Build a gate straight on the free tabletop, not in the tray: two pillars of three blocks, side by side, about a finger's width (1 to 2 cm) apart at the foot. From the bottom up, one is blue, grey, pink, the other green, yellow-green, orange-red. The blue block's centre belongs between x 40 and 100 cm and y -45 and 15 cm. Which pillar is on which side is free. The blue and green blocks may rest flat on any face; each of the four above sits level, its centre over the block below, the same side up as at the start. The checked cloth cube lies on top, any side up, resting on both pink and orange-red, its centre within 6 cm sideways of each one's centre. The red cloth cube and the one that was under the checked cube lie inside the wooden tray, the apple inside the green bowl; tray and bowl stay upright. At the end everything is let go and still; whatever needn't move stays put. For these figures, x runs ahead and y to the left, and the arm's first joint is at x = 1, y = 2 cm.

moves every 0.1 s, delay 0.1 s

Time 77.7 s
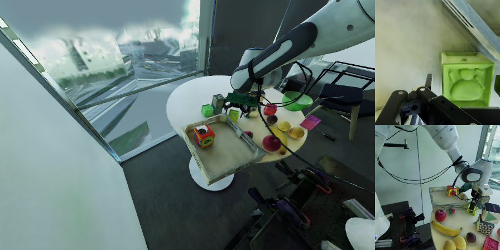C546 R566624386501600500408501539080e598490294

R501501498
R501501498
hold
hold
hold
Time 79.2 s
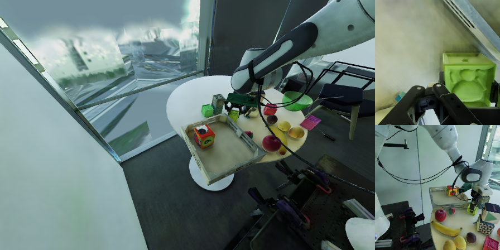C546 R566624385501600500408501538050e598489294

R500500500500500500460
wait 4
R501495499
R502490499
R503483498
R505476498
R507469496
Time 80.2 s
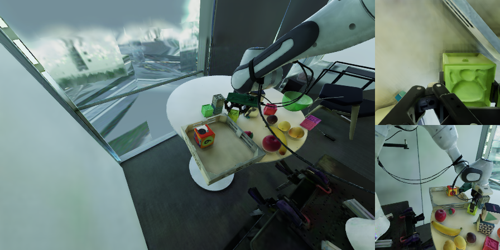C546 R566623386500600500408500538050e599489294

R510464494
R512459492
R513457491
R510450492499501498490
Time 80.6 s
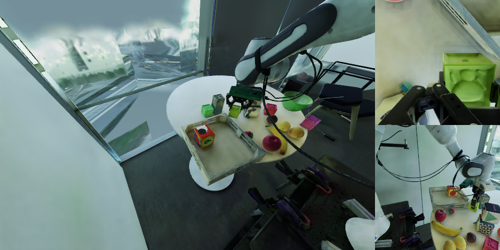C546 R567614386498600501408498539050e602484290

R506445492499503497490
R492442496499512497490
R480441500499520497490
R456447509499532496490
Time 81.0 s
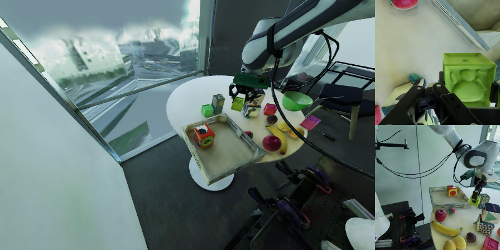C546 R566600385497600500410497544050e605479285

R439453517499540496490
R425465525499546495490
R418475531499548495490
R423498534499543495490
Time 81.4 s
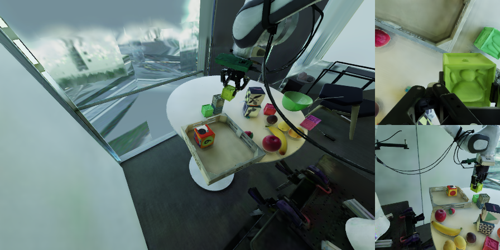C546 R549584387496600500432497573050e601480284

R431516536499537496490
R454540532499527496490
R473556528499519496490
R490560521499511496490
